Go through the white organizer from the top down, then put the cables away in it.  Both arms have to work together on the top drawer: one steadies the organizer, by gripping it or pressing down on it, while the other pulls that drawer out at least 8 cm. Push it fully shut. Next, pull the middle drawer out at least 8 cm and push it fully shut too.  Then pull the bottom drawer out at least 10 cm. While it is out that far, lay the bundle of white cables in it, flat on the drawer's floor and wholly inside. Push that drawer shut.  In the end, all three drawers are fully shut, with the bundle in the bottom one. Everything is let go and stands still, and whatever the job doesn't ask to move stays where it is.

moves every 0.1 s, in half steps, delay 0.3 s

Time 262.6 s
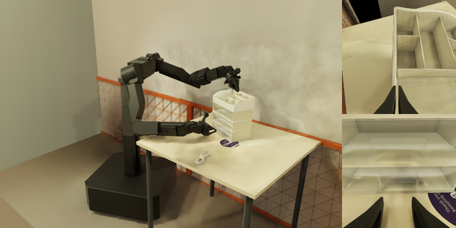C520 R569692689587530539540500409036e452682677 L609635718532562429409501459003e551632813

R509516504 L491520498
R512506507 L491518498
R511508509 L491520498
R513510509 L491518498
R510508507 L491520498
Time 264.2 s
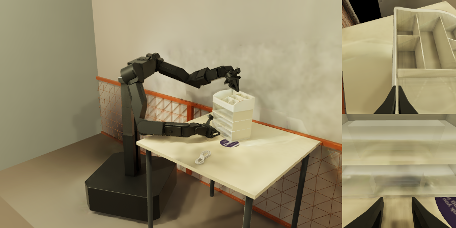C520 R576696691586534538540500408036e459681678 L609635718532562429409501459003e551632813

R496506501 L491520498
R498504499 L491518498
L491518498
R502500499 L491520498
R504498501500498500500 L491518498
R509498504 L491518498
R516498504 L491520498
R518494505 L491520498
R519494509 L491518498
R517496510 L491520498
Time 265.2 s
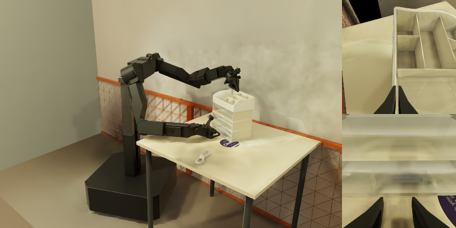C520 R576697691586535538541500409036e459681678 L609635718532562429409501459003e551632813

R516496506 L491520498
R514496506 L491520498
R514498506 L491520498
R514500506 L491518498
R514500506 L491520498
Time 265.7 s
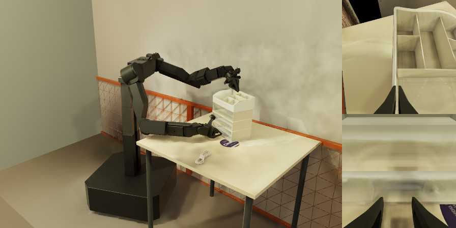C520 R579697692585535539541500409036e462680679 L609635718532562429409501459003e551632813

R514500506 L491520498
R514500506 L491518498
R515500508 L491518498
R500500500 L491520498
L491520498
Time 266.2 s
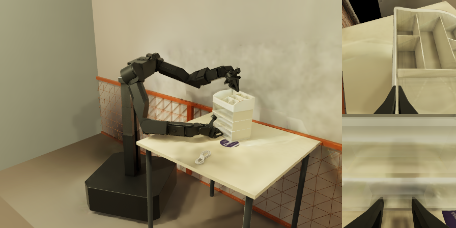C520 R581698693586534539541500409036e464680679 L609635718532562429409501459003e551632813

L491520498
L491518498
R502498501501500498515 L491520498
R502500501501500498515 L491520498
R502502501500500500531 L491520498
R503504503500500500520 L491520498
